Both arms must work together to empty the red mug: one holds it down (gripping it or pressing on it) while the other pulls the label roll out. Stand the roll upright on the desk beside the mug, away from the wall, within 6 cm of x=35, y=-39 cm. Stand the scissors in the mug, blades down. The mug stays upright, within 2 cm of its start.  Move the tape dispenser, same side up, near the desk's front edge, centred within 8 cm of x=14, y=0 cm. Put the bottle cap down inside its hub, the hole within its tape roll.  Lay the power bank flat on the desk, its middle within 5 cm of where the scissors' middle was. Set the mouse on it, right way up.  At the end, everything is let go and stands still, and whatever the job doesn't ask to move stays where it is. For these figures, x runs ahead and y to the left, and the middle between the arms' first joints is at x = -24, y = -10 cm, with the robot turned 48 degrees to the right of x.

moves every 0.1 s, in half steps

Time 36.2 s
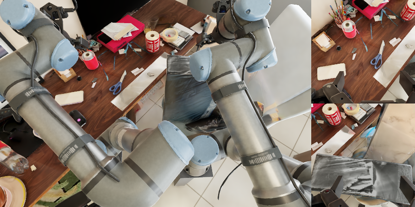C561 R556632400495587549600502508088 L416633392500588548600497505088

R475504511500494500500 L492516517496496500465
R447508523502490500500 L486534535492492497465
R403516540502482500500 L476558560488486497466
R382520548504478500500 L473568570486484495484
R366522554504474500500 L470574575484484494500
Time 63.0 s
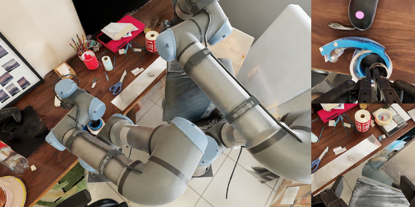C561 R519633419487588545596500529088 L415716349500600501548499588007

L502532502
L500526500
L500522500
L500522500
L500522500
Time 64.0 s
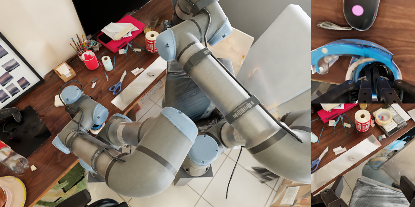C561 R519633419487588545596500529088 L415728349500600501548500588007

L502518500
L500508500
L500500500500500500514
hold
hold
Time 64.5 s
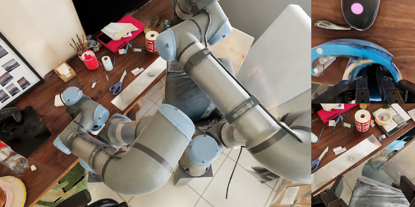C561 R519633419487588545596500529088 L416730349500600501548500588019

L500500500500500500492
L500500500500500500490
L500500500500500500490
hold
hold
L500474500
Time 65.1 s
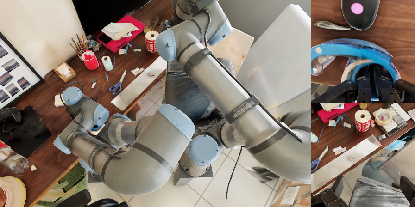C561 R519633419487588545596500529088 L416730349500600500548500588010

L500448500
L504422524504516500540
L511420547508530503540
L522444583514554505540
L528474601516564506540
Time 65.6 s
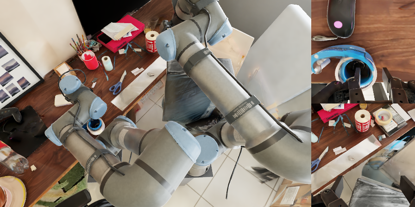C561 R519633419487588545596500529088 L417716356499600505561497579038

L532500614517574506540
L530502614517572506532
L530504614519574506519
L530504614519574506506
L532506614519574506500
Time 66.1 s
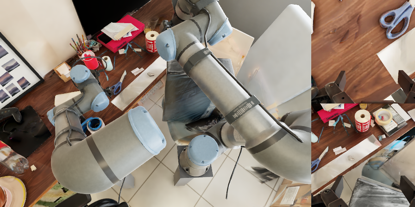C561 R519633419487588545596500529088 L425717384502598521597493525084

L532506614517572506500
L532506614517572506500
L532504614517574508500
L528504597517564506500
L524504583514554505500
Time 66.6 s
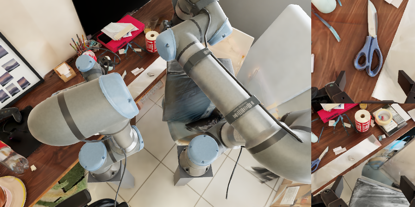C561 R519633419487588545596500529088 L432718409512595530595498470084

L513502546508528503500
L506500521504512502500
hold
hold
hold
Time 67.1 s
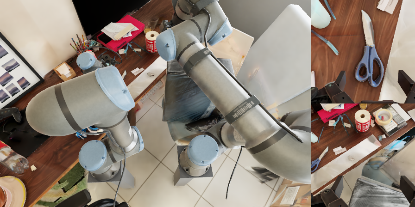C561 R519633419487588545596500529088 L434718413513594532592500461084

hold
L500518500
L502538500
L502560500
L502566500
L502566500
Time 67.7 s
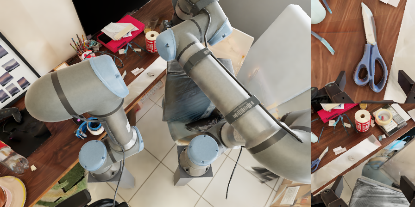C561 R519633419487588545596500529088 L434727413513594532592500461084

L502560500
L500548500
L500538498
L500520498498500498460
L502508498498500498460
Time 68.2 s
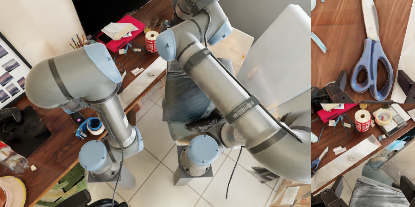C561 R519633419487588545596500529088 L434737413513594532592500461083

L500500500498500500460
L500498502500500500460
L500470502500500500460
L500442502500500500460
L498402502
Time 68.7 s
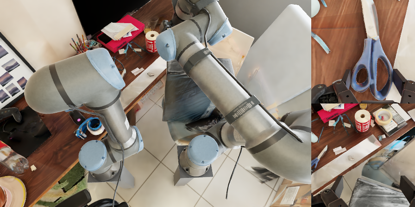C561 R519633419487588545596500529088 L434730413514594531592499461070

L498384502
L500388502
L500406502
L500452500
L498478500
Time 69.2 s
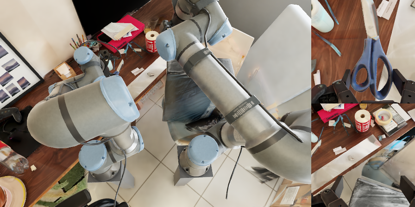C561 R519633419487588545596500529088 L434710413514594531592499461070

hold
hold
hold
hold
hold
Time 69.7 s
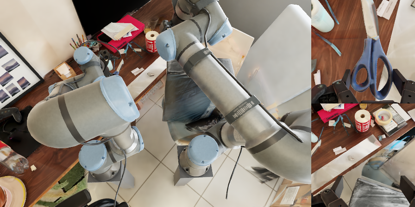C561 R519633419487588545596500529088 L434710413514594531592499461070

hold
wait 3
L483478504490498503490
L467456507479496504490
L438418520463494508490
L423402526453492509490
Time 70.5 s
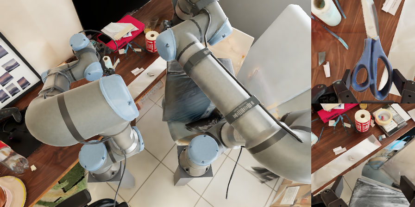C561 R519633419487588545596500529088 L426701414510598516593496464070

L407394541442490512490
L405402546440488512490
L401412560438490514490
L401416566438490514490
L401424578438490514490
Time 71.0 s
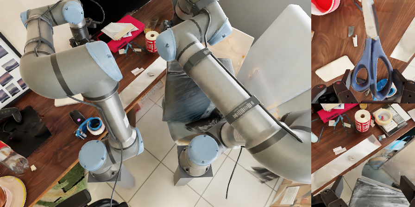C561 R519633419487588545596500529088 L404680427501595468597491475070

L403430580438488512490
L407452587440490512490
L415470586445490510490
L446492557465494508490
L472532535481496504490
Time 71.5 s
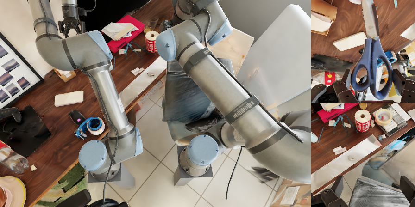C561 R519633419487588545596500529088 L386672443497575434599491486070

L490572519492498501490
L494602521
L499604514
L501594510
L501582508
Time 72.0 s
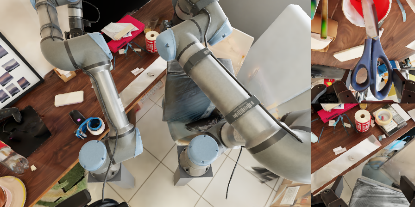C561 R519633419487588545596500529088 L385690447498573432599491487070

L501560506
L502544502
L502520502
L502510502
L502502502500500500514
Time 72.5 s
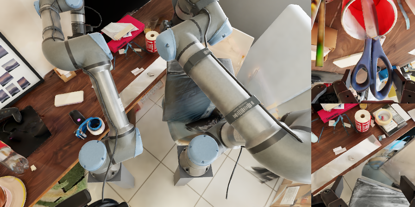C561 R519633419487588545596500529088 L385699447498573432599491487070

L500500502500500500511
L500500500500500500511
L500500502500500500506
hold
hold
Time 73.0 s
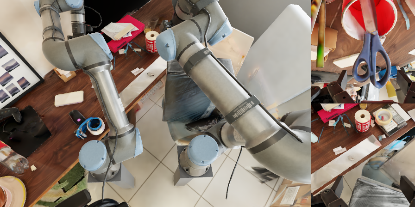C561 R519633419487588545596500529088 L385699447498573432599491487080

hold
hold
L501474506
L501450512
L497424508503488506507
L492416499507476511507
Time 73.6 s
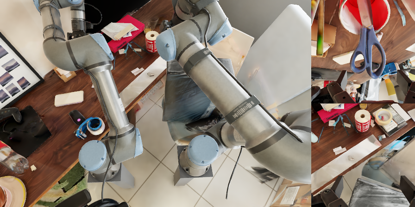C561 R519633419487588545596500529088 L387695448498572431599490486080

L500500500500500500507
L500500500500500500500
L508538499495512493500
L494486501
hold
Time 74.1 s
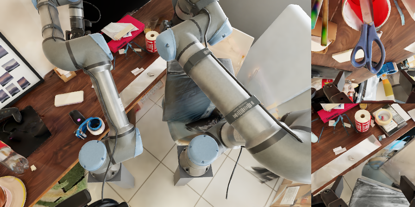C561 R519633420487588545596500529088 L386692448499573431599492489087

hold
hold
L508478485
L517456470
L516446445505484507500
L509450435511468513500
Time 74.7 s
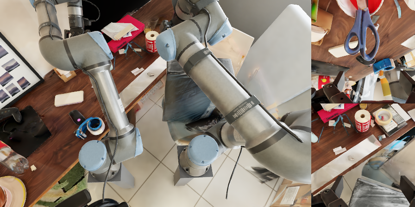C561 R519633420487588545596500529088 L389686442501574432600494495087

L489476429518446522500
L477496433519436526500
L467512434521428528500
L466510436521428528500
L466510436521428528500
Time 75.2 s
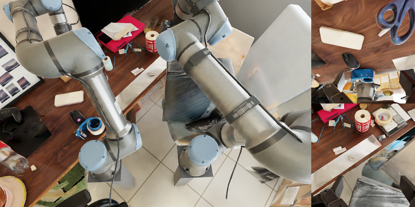C561 R519633420487588545596500529088 L384685428515584447591509540087

L466510436519430528500
L465510434519430528500
L465510434521430528500
L464514436521428528500
L466518436521428528500
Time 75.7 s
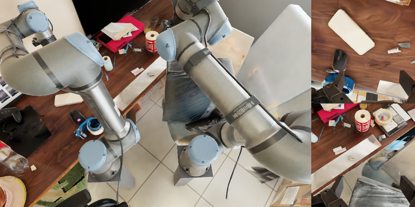C561 R519633420487588545596500529088 L375689412517595474546515587087

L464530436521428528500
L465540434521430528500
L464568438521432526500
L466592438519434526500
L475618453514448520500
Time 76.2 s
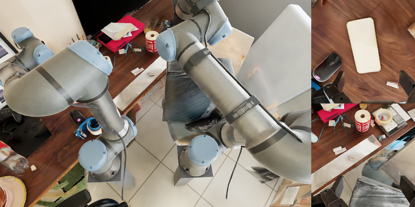C561 R519633420487588545596500529088 L367704398504600496492504600087

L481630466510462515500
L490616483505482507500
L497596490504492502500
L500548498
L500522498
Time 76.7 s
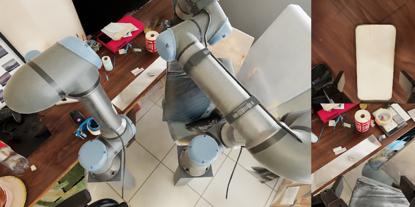C561 R519633420487588545596500529088 L365725395500600501479499598087

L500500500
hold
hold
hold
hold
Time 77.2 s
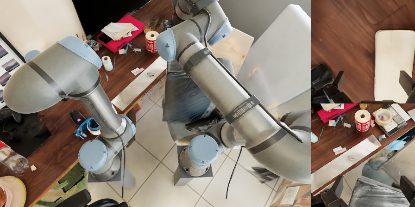C561 R519633420487588545596500529088 L365725395500600501479499598087

L501502526
L503504553
L505518573500502500500
L505532571
L503552547
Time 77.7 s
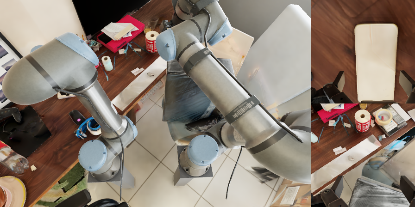C561 R519633420487588545596500529088 L366728405500600501480499598087

L500562520
L500556502
L500544500
L500520500498500500460
L502508498498500500460
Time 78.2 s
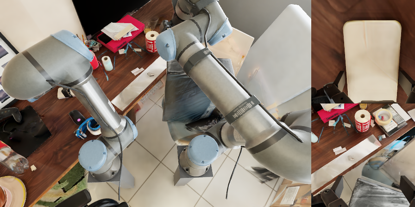C561 R519633420487588545596500529088 L366738408500600501480499598086

L500496498500500500460
L500496500500500500460
L500480500500500500460
L498464500500500502460
L498452500
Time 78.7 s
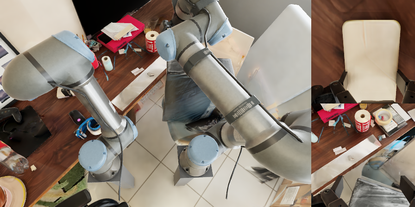C561 R519633420487588545596500529088 L366735408500600500480500598075

L498452502
L498470502
L496484502
hold
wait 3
L500470500
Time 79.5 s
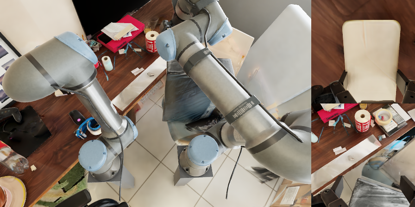C561 R519633420487588545596500529088 L366730408500600500480500598075

L502444500
L510402505500498500490
L519382508500494500490
L547374515500488500490
L568382521500482500490
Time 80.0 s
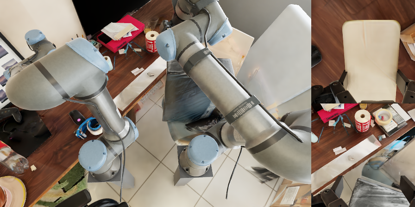C561 R519633419487588545596500529088 L371707409500600500475500597076

L599416530500472500490
L617444536502466500490
L633478540500462500490
L637492540500462500490
L639502540500462500490
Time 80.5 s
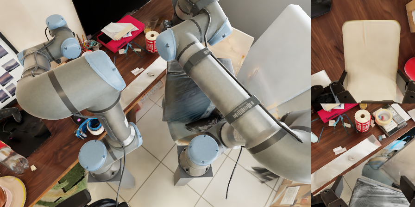C561 R519633420487588545596500529088 L396697417500600500453500588076

L637502540500462500490
L635514540500462500490
L633524540500462500490
L611554534500468500490
L590578525500474500490
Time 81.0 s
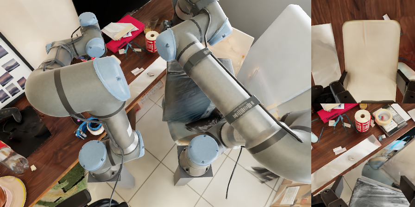C561 R519633420487588545596500529088 L426701426499600501429499570076

L557590516498484498490
L541584510500490500490
L523580506500494500490
L522582504
L512584501498496498490
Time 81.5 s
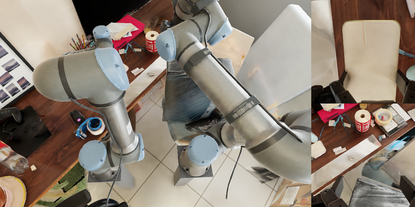C561 R519633420487588545596500529088 L434719429499600501423499564076

L512586499
L506580499
L504572498
L502552498
L502536498
